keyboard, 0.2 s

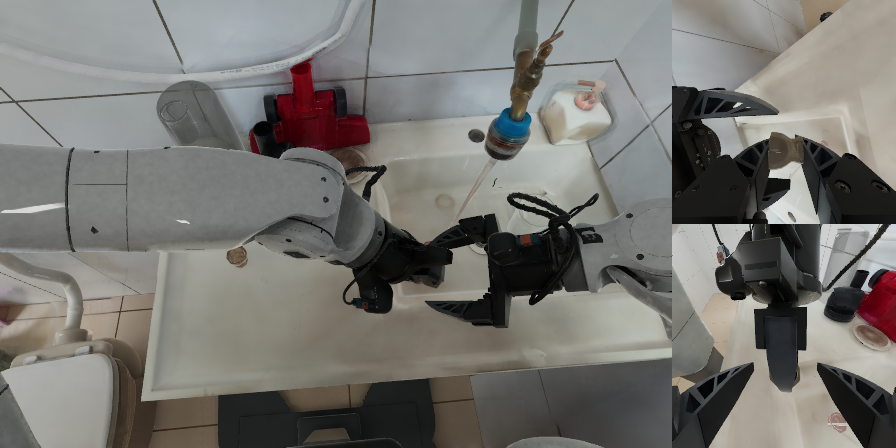R 143 517 169, -81 58 8, 10 -1 100, 77. L 138 532 172, 67 74 -6, -72 66 21, 31. Camera 629, 0 90 44, 100 0 0

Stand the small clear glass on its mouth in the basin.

R> j2 z12 L> s1 i15 e18 l1 x7
